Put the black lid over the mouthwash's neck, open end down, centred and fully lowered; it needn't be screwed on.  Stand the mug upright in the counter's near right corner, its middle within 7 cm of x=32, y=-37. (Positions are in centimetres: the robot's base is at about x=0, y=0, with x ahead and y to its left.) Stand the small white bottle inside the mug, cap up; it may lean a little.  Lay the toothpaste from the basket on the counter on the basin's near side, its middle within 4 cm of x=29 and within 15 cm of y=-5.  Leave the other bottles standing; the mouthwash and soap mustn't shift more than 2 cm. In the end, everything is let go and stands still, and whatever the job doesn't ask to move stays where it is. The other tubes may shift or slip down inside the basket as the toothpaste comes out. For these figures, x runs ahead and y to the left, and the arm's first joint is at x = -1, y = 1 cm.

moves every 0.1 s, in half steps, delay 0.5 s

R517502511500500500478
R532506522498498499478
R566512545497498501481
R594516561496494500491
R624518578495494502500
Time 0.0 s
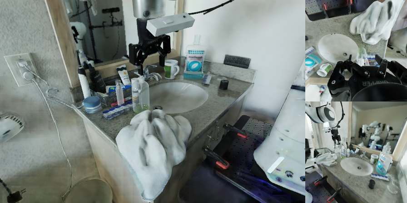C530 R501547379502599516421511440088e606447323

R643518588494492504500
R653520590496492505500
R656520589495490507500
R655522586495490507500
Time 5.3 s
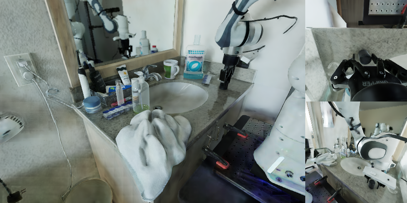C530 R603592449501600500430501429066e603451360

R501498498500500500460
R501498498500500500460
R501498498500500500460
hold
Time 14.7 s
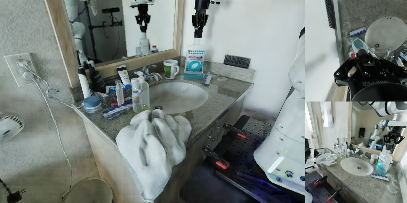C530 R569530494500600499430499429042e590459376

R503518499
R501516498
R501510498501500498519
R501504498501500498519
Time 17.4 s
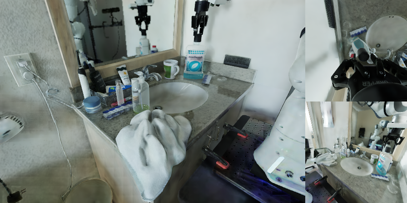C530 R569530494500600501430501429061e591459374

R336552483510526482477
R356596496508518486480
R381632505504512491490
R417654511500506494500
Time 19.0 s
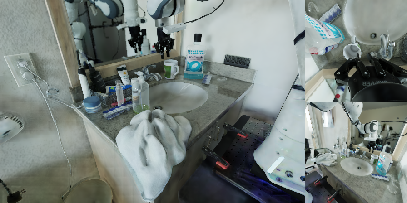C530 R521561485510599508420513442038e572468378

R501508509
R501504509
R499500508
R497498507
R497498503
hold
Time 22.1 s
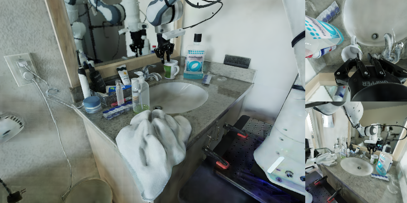C530 R522570486513599506419514443038e570471380

R499500508504498506485
R500502506503498503494
R498502504503498503495
R499502502503498503495
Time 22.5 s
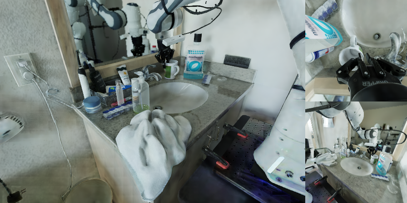C530 R523576487513599506419514443021e569474382

hold
R502502496
R502502494
R502502494
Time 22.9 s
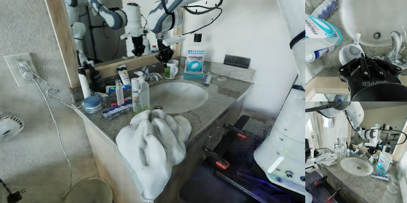C530 R523576488512599507419514444006e569474382

R502502494
R502502494
R502504496
R502504496
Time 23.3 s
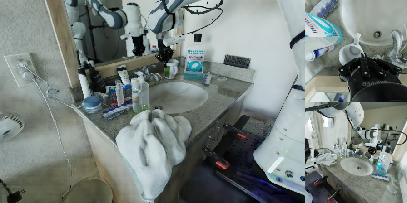C530 R523576489511599508419513444006e569474383

R502504496
R502504496
R502504496
R502504496
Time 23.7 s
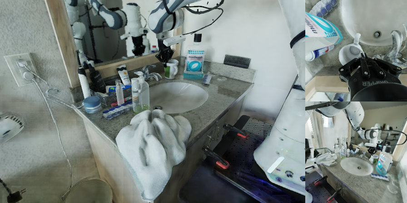C530 R523576489510599508419513443006e570473382

R500480494
R498458488
R505432467
R513406449
R537408411
R556418376
R574438342
R584452325
R601460330504506500495
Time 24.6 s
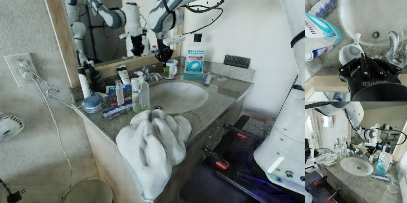C530 R522574486509599508419512442006e571471380

R615462338504506500495
R645464372506506502495
R664464404507506503495
R681466450509506504495
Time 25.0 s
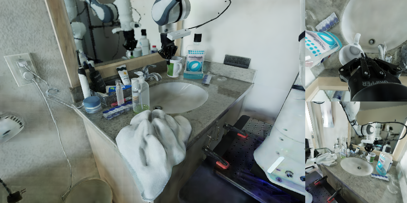C530 R527567471511599506420512441006e578460370

R690470486508506506495
R690472518507504505495
R687472541507502505495
R674472555507502503495
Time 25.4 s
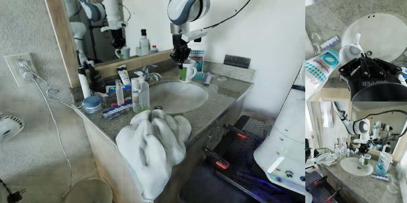C530 R543566448513599504421513440006e593450354

R663474561507502503495
R642474559506502500495
R626476557506500500495
R600484552507500499495
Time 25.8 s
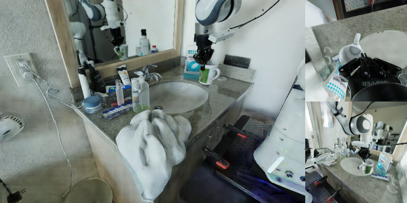C530 R571566442512599504420512442006e607447343

R583494550507500499495
R558512544505502498495
R540528540505502498495
R528530538503502497495
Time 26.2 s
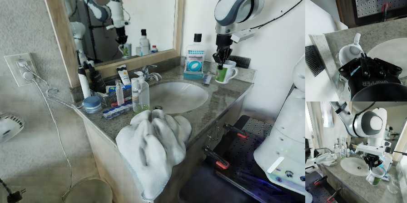C530 R594567447510599505419511442006e612447341

R521526537503502497495
R519518538505504498495
R518512540504504500495
R518500540504504500495
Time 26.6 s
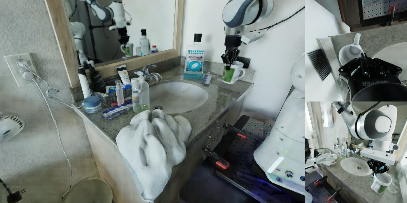C530 R603569449509599506420511441006e613447342

R520496534504506500495
R520496534504506500539
R520496534503506499539
R519496532503506499536
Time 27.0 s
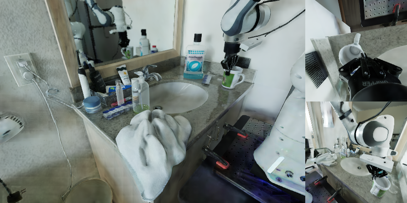C530 R604576449511599506420512441006e610447346

R519492532503506499527
R517488531502504501518
R511488526502504501509
R504492517
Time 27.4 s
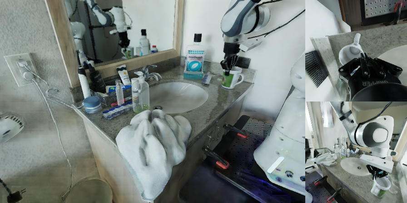C530 R604577449511599507421512441013e610447347

R500496506
R496500498
R495500496
R496500494
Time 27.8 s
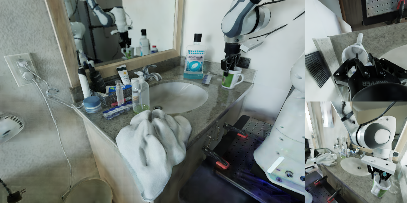C530 R606577452511599508419513442045e609447348

R496500494
R498500495
R498500495
R500500496
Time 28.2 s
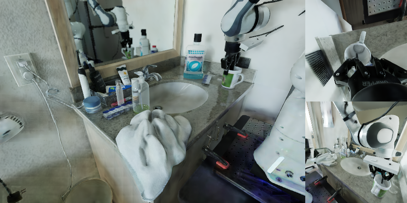C530 R607576454511599508419514443045e609448349

R500498496
R500498496
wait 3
R497474497
R495450496
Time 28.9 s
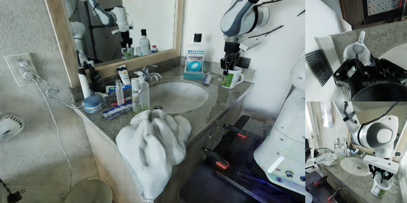C530 R606576454511599508419513443045e609448349

R486418492
R479392489
R450402479502500501514
R424420468502500501514
R386448457500502500512
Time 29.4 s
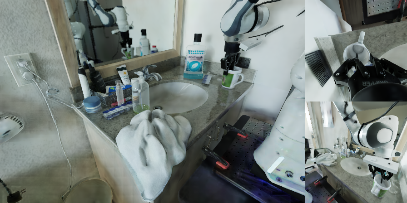C530 R606575453511599507419513443045e609448348

R357468449
R337480443500504500500
R330486440499504502500
R331486438498504504500
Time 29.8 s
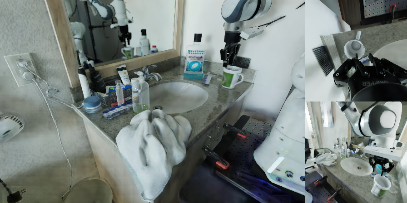C530 R602563452509599506420510441051e613447342

R334484440498506504500
R335482444498506504500
R333482448498508504500
R332484451497508501500
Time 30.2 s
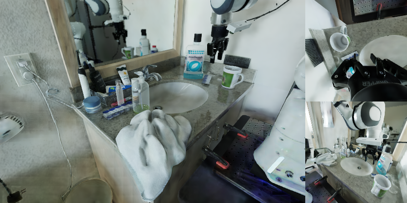C530 R580557445508600505421509439059e613447337

R329488457497508501500
R326494460496506500500
R325496462496506500500
R323506461496506500500
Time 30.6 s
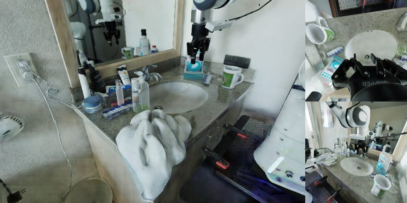C530 R553555435504600504422506438059e610446337

R323512463496508500500
R333526465496508498500
R342536469496508498500
R364544478499508497500
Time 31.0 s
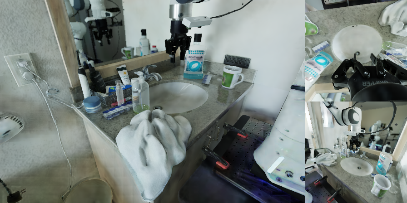C530 R527551425501600502422502437059e603446339

R383548484499510497500
R410544493499510497500
R431540499501510498500
R456530508501508498500
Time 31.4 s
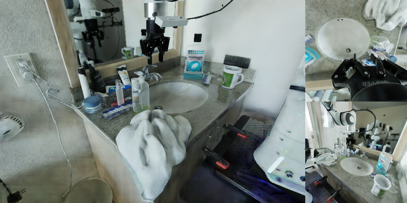C530 R502551417499600501423499436059e593448345

R472520510503508499500
R484514513503508499500
R489510511503508499500
R492510510503508499500
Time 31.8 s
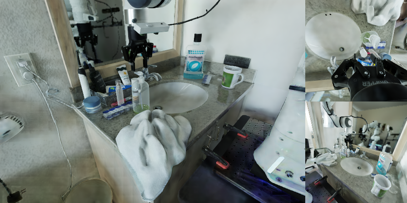C530 R486555412500600499423499436059e582451349

R494512508503508499500
R495512507503506499500
R497510507
R498506510
